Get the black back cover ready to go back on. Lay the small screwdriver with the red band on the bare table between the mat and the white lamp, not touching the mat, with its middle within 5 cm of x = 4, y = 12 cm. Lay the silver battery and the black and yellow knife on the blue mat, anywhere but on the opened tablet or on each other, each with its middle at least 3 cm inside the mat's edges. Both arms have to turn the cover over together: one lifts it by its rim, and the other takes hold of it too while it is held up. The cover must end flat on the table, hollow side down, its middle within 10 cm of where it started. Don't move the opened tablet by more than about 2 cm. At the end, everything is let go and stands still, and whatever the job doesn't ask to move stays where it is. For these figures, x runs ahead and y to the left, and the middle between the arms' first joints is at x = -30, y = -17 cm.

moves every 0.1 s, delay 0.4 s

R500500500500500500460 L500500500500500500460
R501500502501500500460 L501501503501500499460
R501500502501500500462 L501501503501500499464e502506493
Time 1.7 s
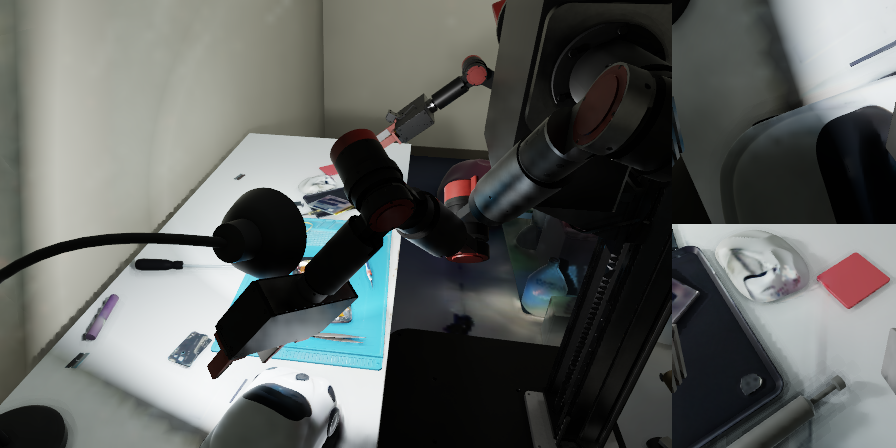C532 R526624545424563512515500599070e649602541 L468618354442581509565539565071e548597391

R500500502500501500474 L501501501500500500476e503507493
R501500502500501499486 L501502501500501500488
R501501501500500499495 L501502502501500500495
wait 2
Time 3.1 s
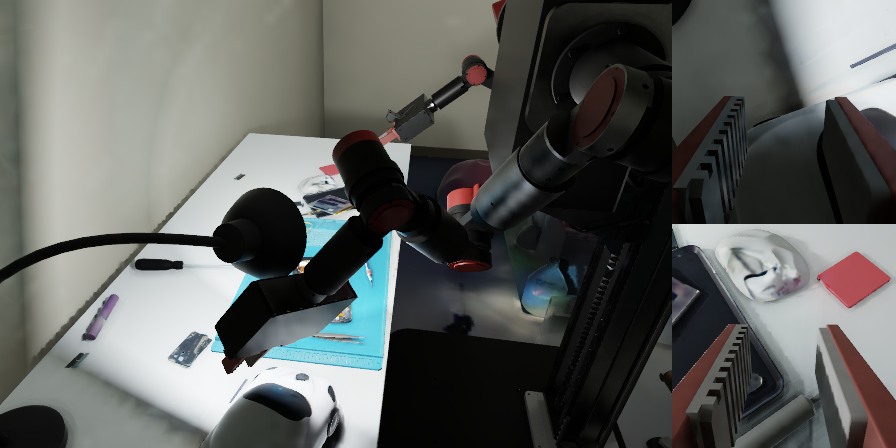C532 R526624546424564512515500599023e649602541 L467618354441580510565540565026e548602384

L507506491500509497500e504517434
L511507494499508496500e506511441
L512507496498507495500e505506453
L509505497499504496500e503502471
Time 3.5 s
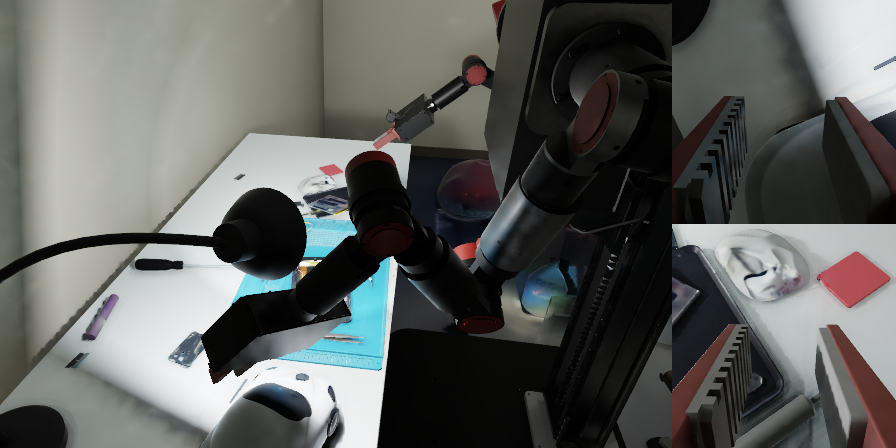C532 R526624546424564512515500599023e649602541 L465618350440578517569540561026e549611364

L504502498e502501489
hold
hold
hold
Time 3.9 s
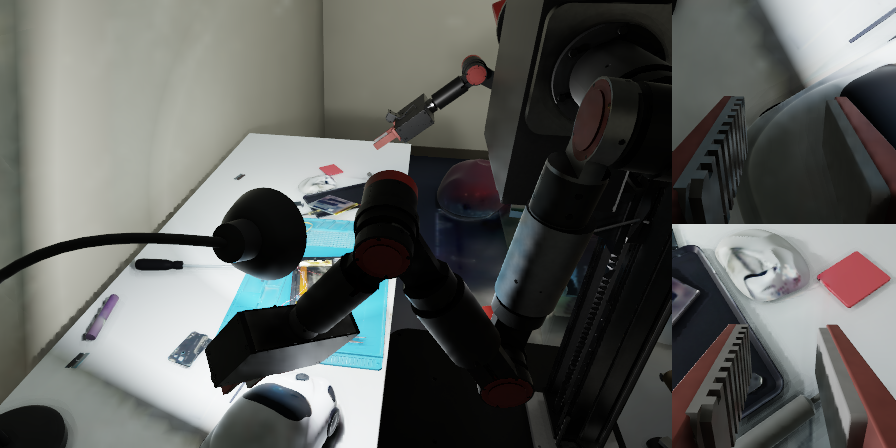C532 R526624546424564512515500599023e649602541 L469620348446582521576536554026e550614345

hold
L506508516503504498500e507502501
L525526556511512493500e526506508
L554540598520519487500e548508516
L582538623528521481500e562506520
L596520624532519478500e563501520
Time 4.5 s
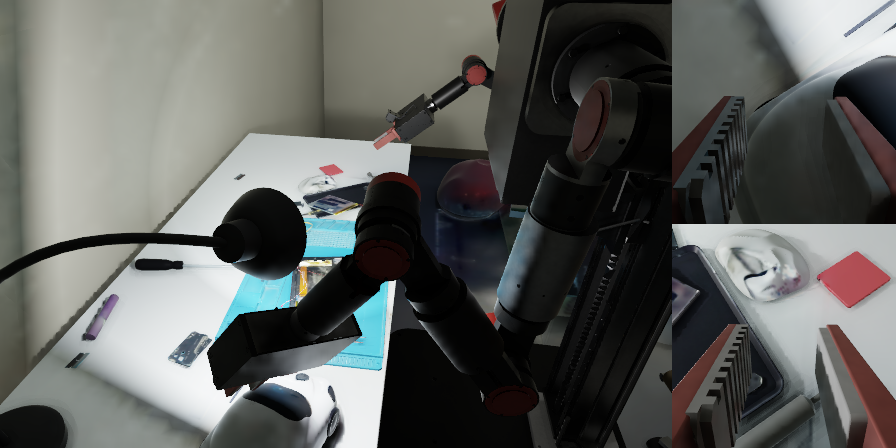C532 R526624546424564512515500599023e649602541 L470621350448582524578534552026e555615344

L587501600528514481500e554496518
L559494561519508487500e535495512
L523496522507503494500e513498505
L504499504
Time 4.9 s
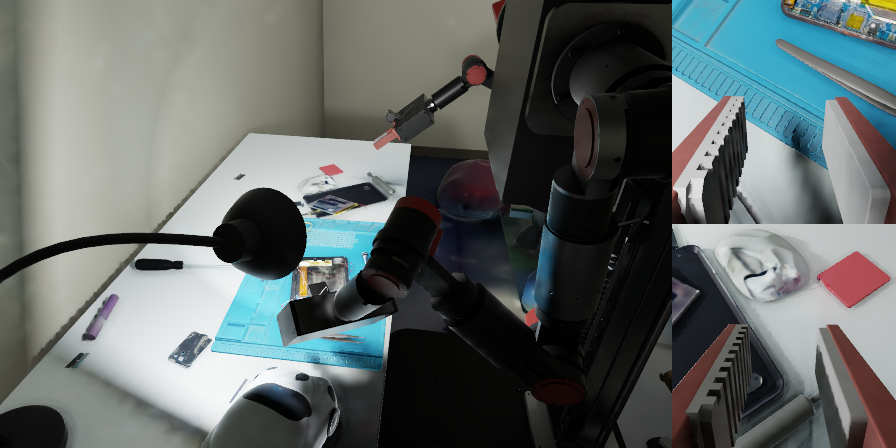C532 R526624546424564512515500599023e649602541 L501635399481573566594495533026e572617350

hold
hold
hold
L501502503e500500500
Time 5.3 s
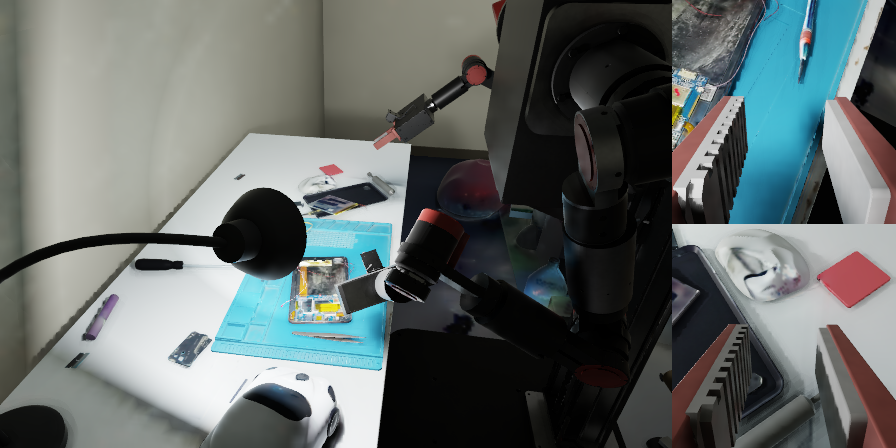C532 R526624546424564512515500599023e649602541 L516633414494563578595479524026e584616354

L502505511498502499500e496500504
L502509520495504498500e489501509
L503512528493506498500e484501513
L504512534491507499500e482500516
L503510536488507502500e480499518
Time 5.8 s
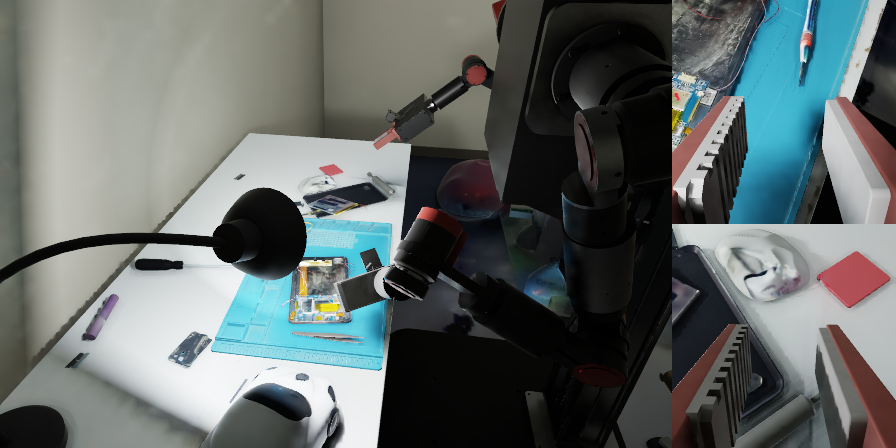C532 R526624546424564512515500599023e649602541 L516634416496564577595479523026e582616355

L502508535487507505500e480498519
L500504533487506508500e481496519
L498500529488505510500e482496517
L496497523490504510500e484496515
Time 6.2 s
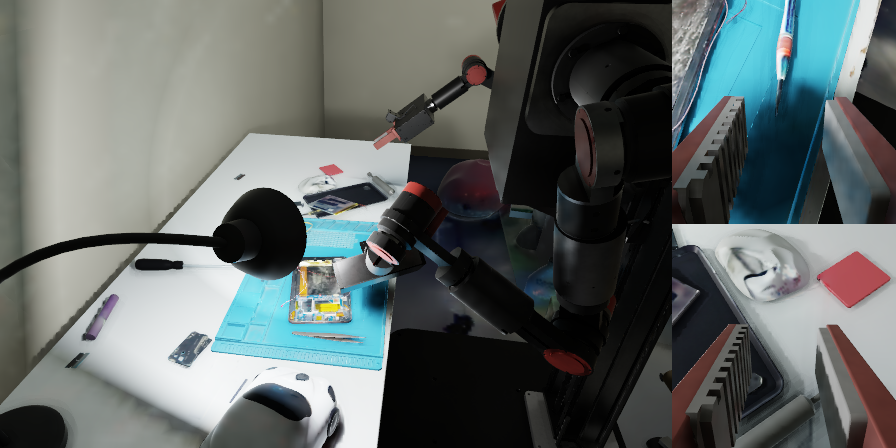C532 R526624546424564512515500599023e649602541 L518640430503574567597480517026e576616361

L497495517493503508500e488496512
L497496509496502505500e493497507
L498499504e497499503
hold
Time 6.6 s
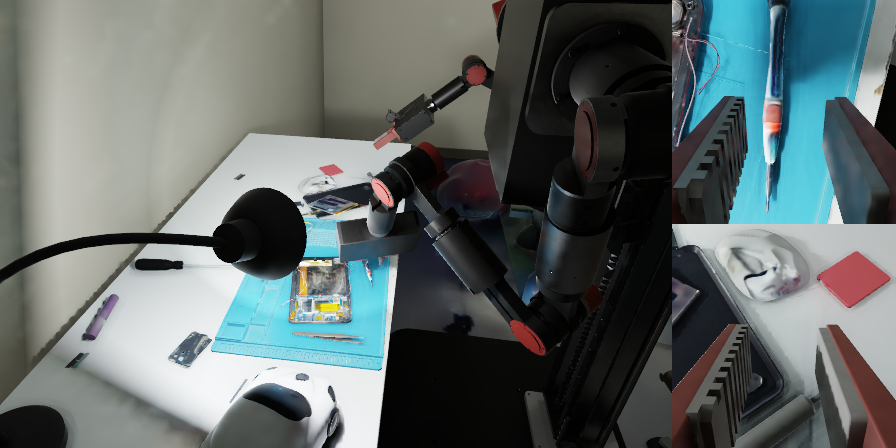C532 R526624546424564512515500599023e649602541 L517640444497586552599497511026e568615368

hold
hold
hold
L500508501500501500500e501501496
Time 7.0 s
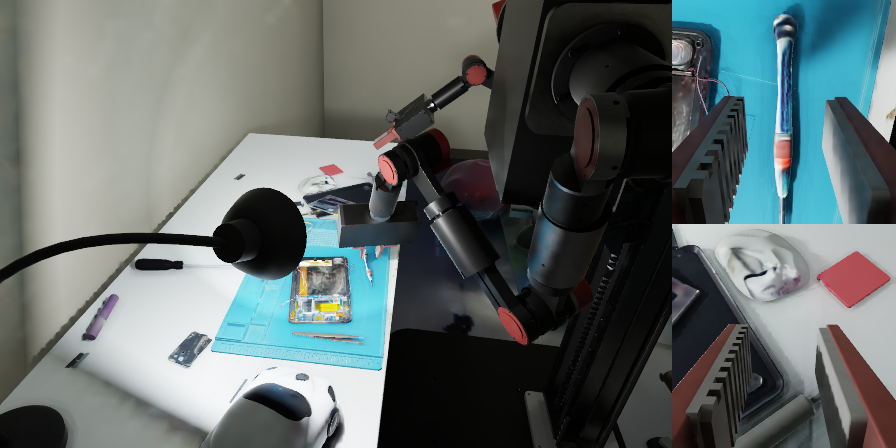C532 R526624546424564512515500599023e649602541 L517640445495587549600500509026e566614370

L500524504500504500500e502503490
L500527504500504500500e501503490
L500514501e501502494
L500503500
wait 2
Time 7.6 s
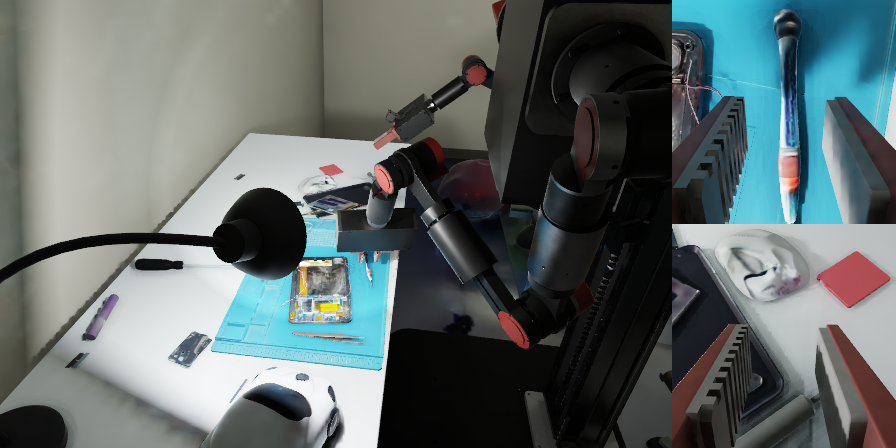C532 R526624546424564512515500599023e649602541 L516647447496587550600501506026e566614368

hold
L500501500
L500502500
L500502500
L500502500
L500502500
L500503500
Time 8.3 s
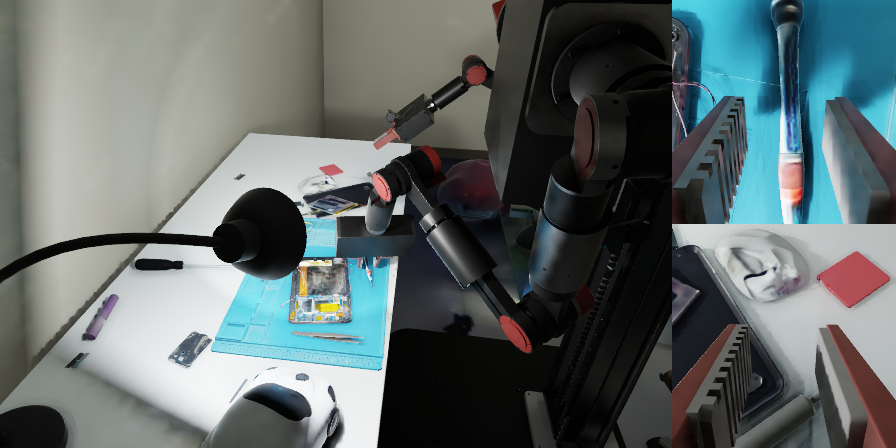C532 R526624546424564512515500599023e649602541 L516648447496587550600501505026e566615367

L500503500
L500502500
L500502500
L500503500
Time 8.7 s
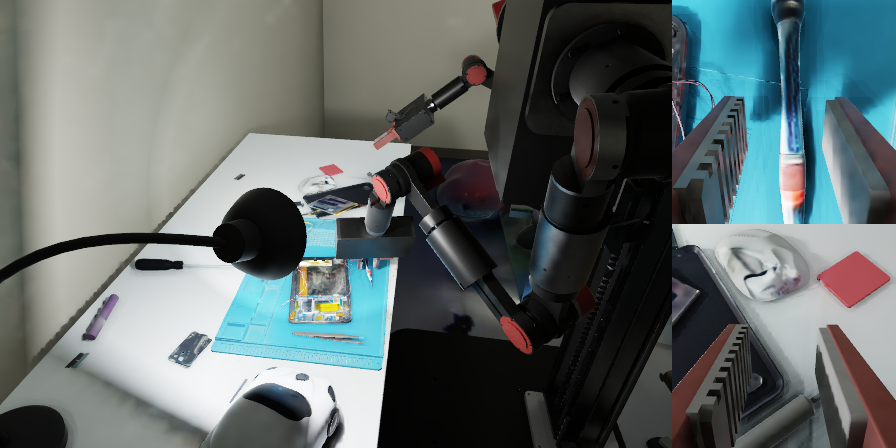C532 R526624546424564512515500599023e649602541 L516648447496587550600501505026e566615367

L500503500
hold
L500502500
L500503500
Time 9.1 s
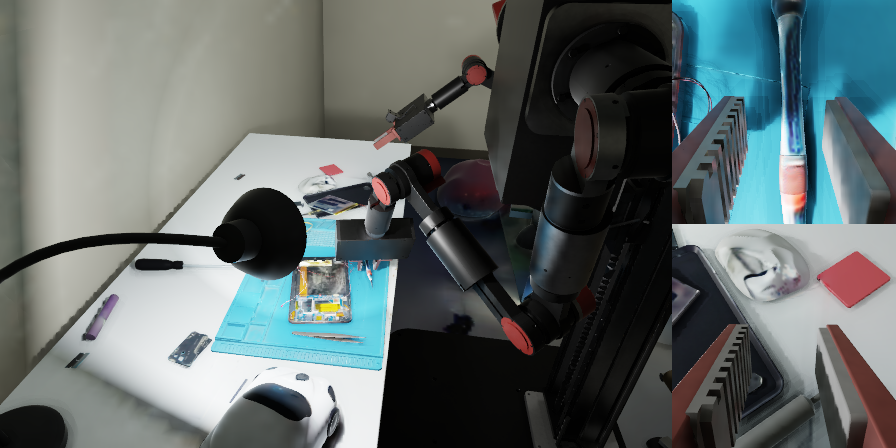C532 R526624546424564512515500599023e649602541 L516649447496587550600501505026e566615367

L501503500
hold
L500502500
L500500500
